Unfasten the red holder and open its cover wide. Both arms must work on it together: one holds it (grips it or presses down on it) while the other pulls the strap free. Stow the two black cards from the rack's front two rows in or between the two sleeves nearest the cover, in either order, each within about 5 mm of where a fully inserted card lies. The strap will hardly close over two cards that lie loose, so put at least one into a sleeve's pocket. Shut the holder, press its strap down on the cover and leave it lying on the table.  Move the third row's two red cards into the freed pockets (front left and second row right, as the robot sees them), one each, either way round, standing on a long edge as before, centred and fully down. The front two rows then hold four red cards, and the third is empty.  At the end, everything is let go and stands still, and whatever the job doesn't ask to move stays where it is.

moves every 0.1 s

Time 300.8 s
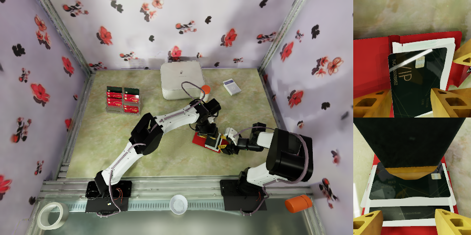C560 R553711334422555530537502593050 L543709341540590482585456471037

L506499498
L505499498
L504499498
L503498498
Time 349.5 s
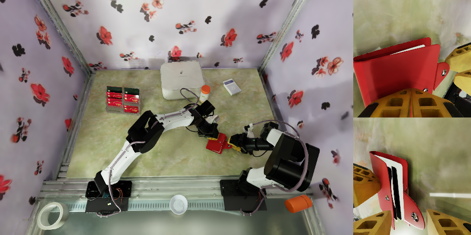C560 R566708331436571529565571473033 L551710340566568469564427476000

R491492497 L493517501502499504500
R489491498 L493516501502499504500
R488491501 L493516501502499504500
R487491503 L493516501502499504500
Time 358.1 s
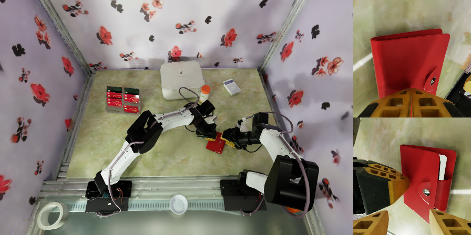C560 R556700333438574526568567470039 L548710339561574470570433477000

L505480504502501495500
L506485505502501495500
L505491504501500496500
L503497501
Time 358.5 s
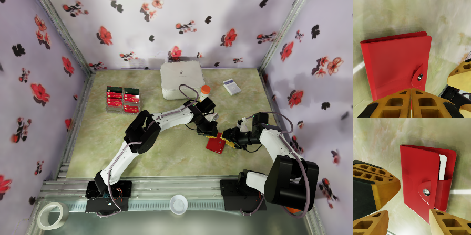C560 R556700333438574526568567470039 L549705340562573471568431475000

L502500499
L502500499
L502500499
L502500498
hold
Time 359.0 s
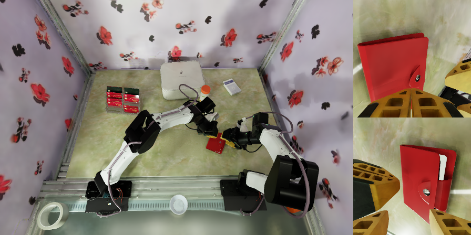C560 R556700333438574526568567470039 L549705340563572471567431475000

L500502498
L499503498
L499503498
L499502499
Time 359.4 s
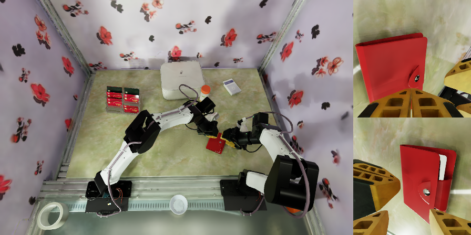C560 R556700333438574526568567470039 L549705340564571471567430475000

L499502499
L499502499
R503493499499500499506 L490490503499494503514
R507487498498500497506 L480479507498489505508
R507485497498500496500 L477474509498487505500
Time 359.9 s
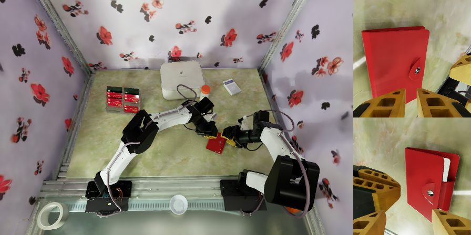C560 R556697335438574527568567471044 L547702339564571472569430480009

R509486492497499495506 L474469515498483506500
R511487487496499494505 L470473515497481509500
R512487487496500493500 L470483512496483511500
R509492488497499494500 L466487512495481512508
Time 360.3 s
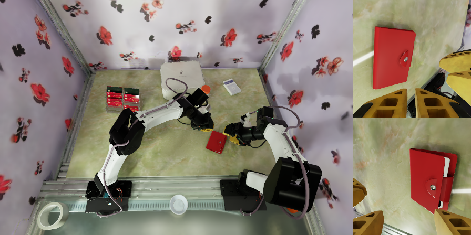C560 R558692335440576526569565470049 L540689343567572481572431491008

R506498488497499495500 L463488512495480513508
R504502489497499496500 L465493511495482513505
R505502491498499496500 L462494514495481513500
R505502493499499496500 L458497516495480513500
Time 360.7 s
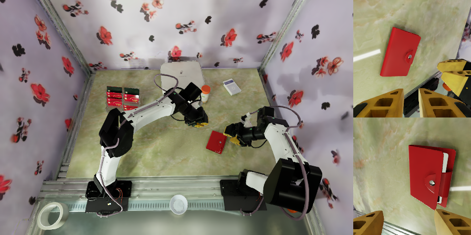C560 R559691334441577524570564469049 L531682347565575489576435507014

R505501493499499496500 L461503514495482513500
R504501495500500497500 L458506516495482513500
R502500496 L457508517495481513500
R501500498 L458511515495483512500
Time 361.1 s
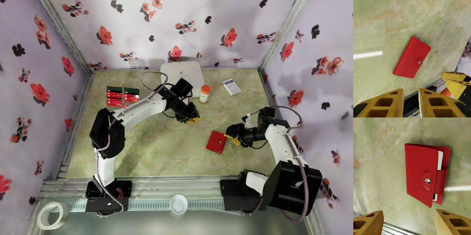C560 R560691333443578524572562469049 L520681351561579496578441523014

R500501498 L456510517495482512500
R500502499 L454510518495482512500
L458510515496483512500
L456510515495482512500
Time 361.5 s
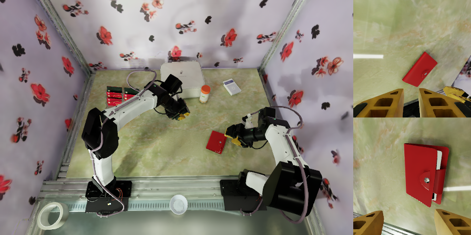C560 R560691332443579524572562469049 L508681357557582503576446537014

L454509515495482513500
L457509514495483512500
L454510515495482513500
L452511514494482513500
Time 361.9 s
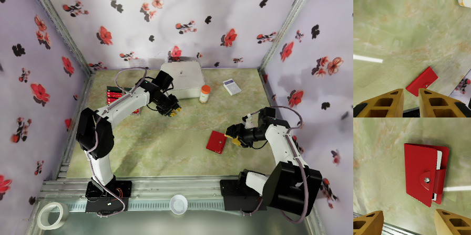C560 R560691332443579524572562469049 L497681362551585509571452551014

L456511512494483513500
L453510512494482513500
L452509513493482513500
L456507511494484512500
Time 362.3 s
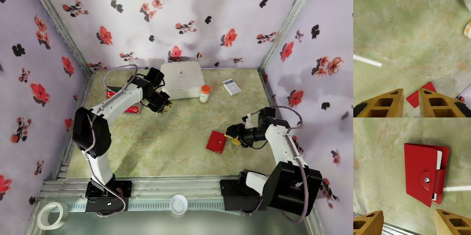C560 R560691332443579524572562469049 L486682367544589513564459565014

L453506513494483512500
L453504514494482512500
L458502514495483512500
L456502516495483512500
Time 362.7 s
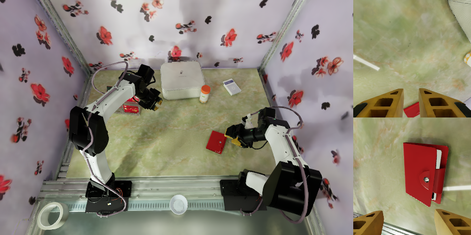C560 R560692332443579524572562469049 L474682372537592516555465576014

L454504516494482513500
L457507514494484512500
L454511514492483513500
L453515514491482513500
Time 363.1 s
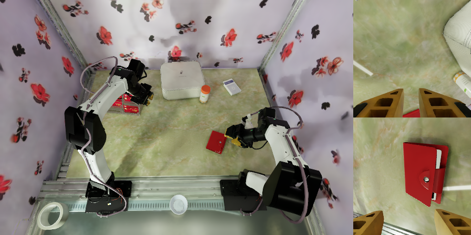C560 R560692332443579524572562469049 L463679377530593521543467584014

L457516513490483513500
L454517513489482513500
L453516513489482514500
L456516510489484513500
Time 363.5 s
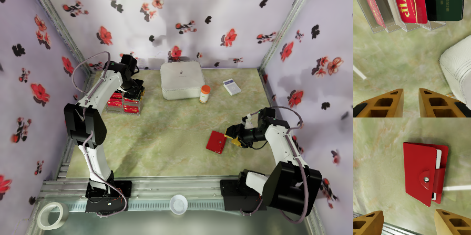C560 R560692332443579524572562469049 L453679382523595521531472591014

L453517510489483513500
L453518509488483513500
L457518508488484512500
L463521509489486512500
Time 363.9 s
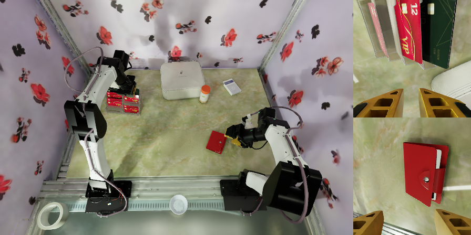C560 R560692332443579524572562469049 L441679388514597521518476596014

L471524508489489511500
L476525508489492510500
L481523502490494508500
L484523500491496508500
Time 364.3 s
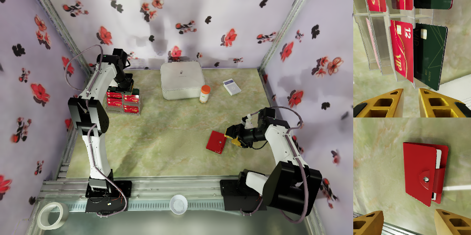C560 R560692332443579524572562469049 L436681393510598520510479597014

L487522499491497507500
L489523502492498507500
L490524502492498507500
L489524501491498507500
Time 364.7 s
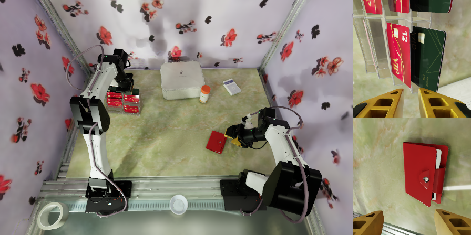C560 R560692332443579524572562469049 L436683394509598519510480598014

L490523502492498507500
L490523503492498507500
L489522498492498507500
L489520496492498507500
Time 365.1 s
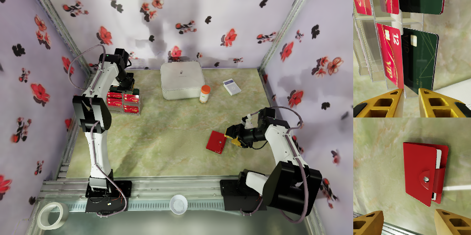C560 R560692332443579524572562469049 L436684397509598519509480598014

L489519494492498507500
L489519494492499507500
L489518495492499507500
L489519494492499507500
L490517495493499506500
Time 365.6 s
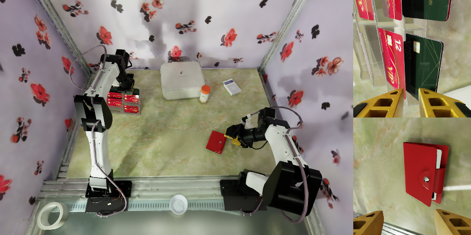C560 R560692332443578524572562469049 L435686397507598517509483598014

L493511495495499504500
L495503497497499503500
L498499499
L499498500
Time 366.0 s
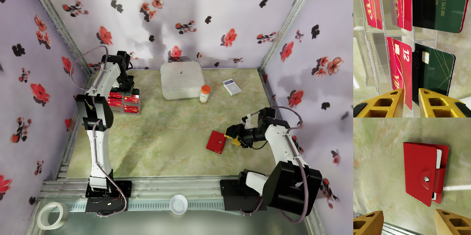C560 R560692332443578524572562469049 L434689395503599512509487599014

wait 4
L500504501
L500507501500501499500
L500507501
L500509501
L501512500
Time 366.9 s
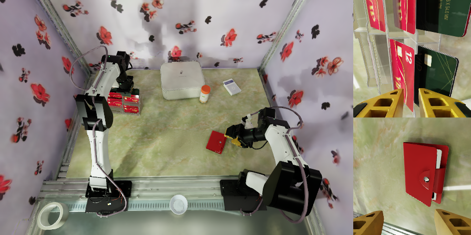C560 R560692332443578524572562469049 L433690395502599511508489599014

L502514501
L502513502
L502507504503501499500
L502505503503501499500
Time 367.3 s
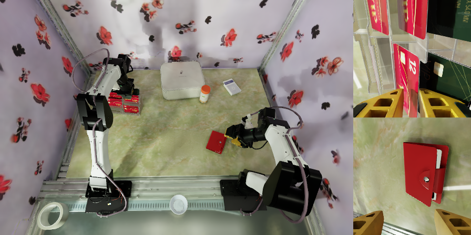C560 R560692332443578524572562469049 L433693394502600509508491599014

L502500504504501499500
L502498504504501499500
L502497504503501499500
L502496503503501499500
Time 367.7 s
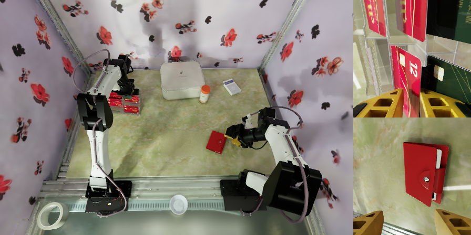C560 R560692332443578524572562469049 L433694394502599510508490599014

L502496502503501499500
L502496502503501499500
L502494502503501499500
L502494501
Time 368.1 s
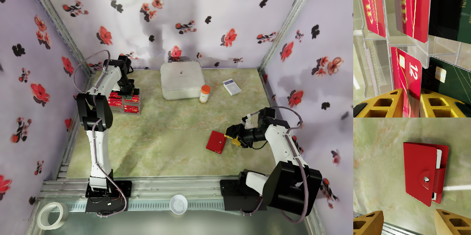C560 R560692332443578524572562469049 L433695395502599511508489599014

L502494501
L501494501
L501495501
L501497500
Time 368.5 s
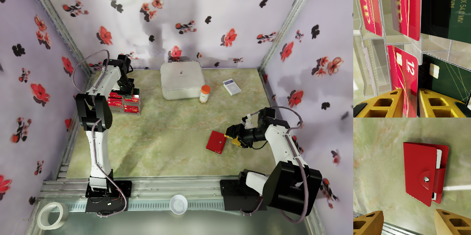C560 R560692332443578524572562469049 L433694395502599513509487599014

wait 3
L501499498
L501498496
L500498494
L500498492
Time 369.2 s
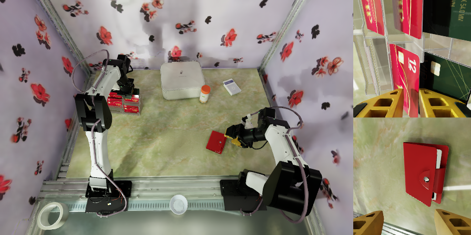C560 R560692332443578524572562469049 L433693394503599513509487599014

L500498492
L500499494
L500501494
L500502494
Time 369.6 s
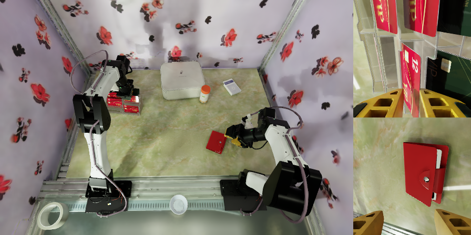C560 R560692332443578524572562469049 L433692392503599512509487599014

L500503495
L500503496
L500503498
L500502500
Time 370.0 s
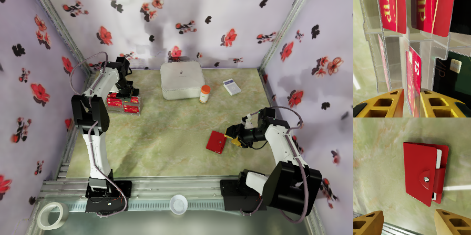C560 R560692332443578524572562469049 L433693390503599513509487599014

hold
L500502501
L500502500
L501502500
L500502500
hold
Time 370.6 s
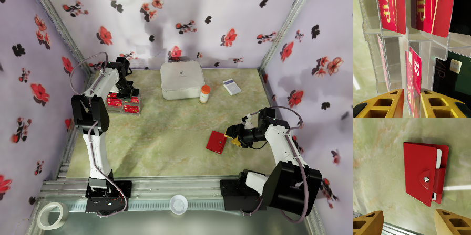C560 R560692332443578524572562469049 L433693390503599513509487599014

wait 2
L500502500
L501503500
L500503500
L500502500
hold
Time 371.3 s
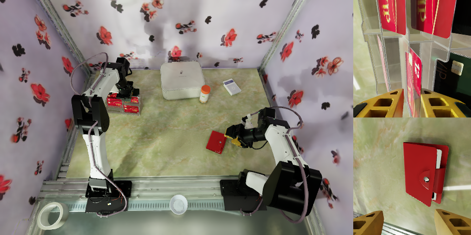C560 R560692332443578524572562469049 L433694390503599513509487599014

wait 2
L500501500499500500495
L500501500499500500495
L500501500499500500495
L500501499499500500495
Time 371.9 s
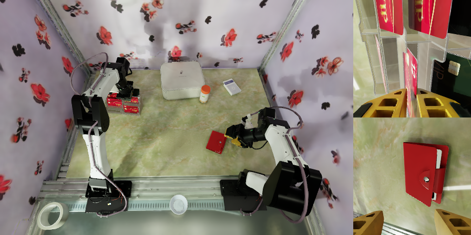C560 R560692332443578524572562469049 L433694391503599513509486599008

L500501499499500500495
hold
hold
hold
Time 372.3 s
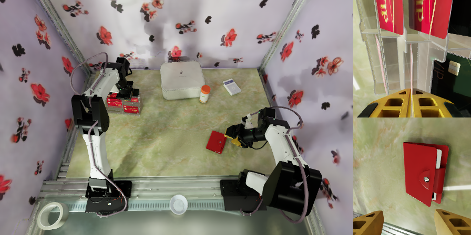C560 R560692332443578524572562469049 L433694391503599513509487599000

hold
hold
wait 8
L500497499
L500492498
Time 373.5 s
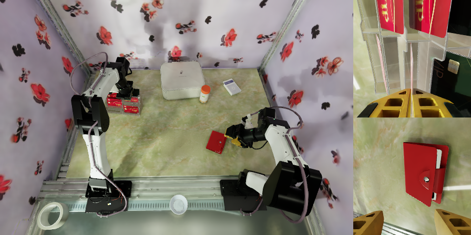C560 R560692332443578524572562469049 L433693390503599513509487599001

L500488498
L500485498
L500483497
L500481497
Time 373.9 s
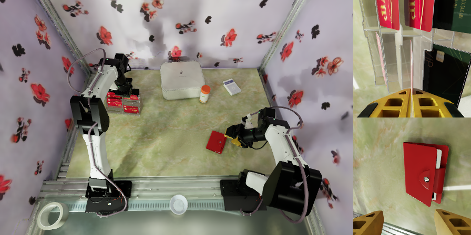C560 R560692332443578524572562469049 L433687391503599515509485598001

L499489496
L499497495497500500500
L499504494496500500500
L500505496497500500500
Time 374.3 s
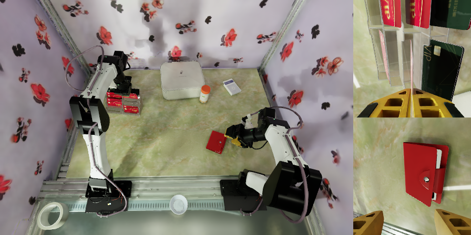C560 R560692332443578524572562469049 L433685390503599513509486599001

L499503498
L499502499
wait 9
L500500494498500501500
L499500488497500501500
L499502485496501501500
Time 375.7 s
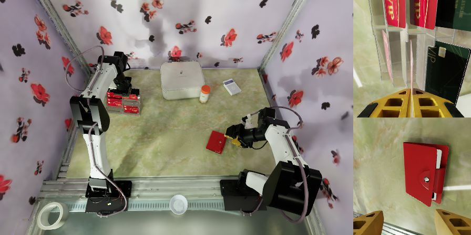C560 R560692332443578524572562469049 L433686389503599511509489599001

L499503482495501501500
L499504484496501501500
L499506486
L500503490
